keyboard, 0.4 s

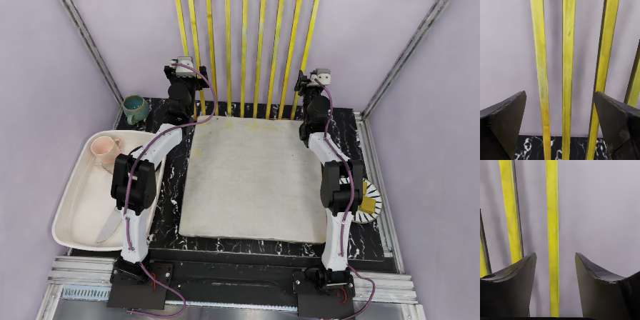R 263 677 751, 1 -34 94, 100 -2 -2, 45. L -159 654 742, 1 -23 97, 100 -2 -1, 82. Camera 985, 2 87 49, 100 -2 0

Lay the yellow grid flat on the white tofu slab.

R> a1 f3 w13 x1 L> d1 f3 w12 x1
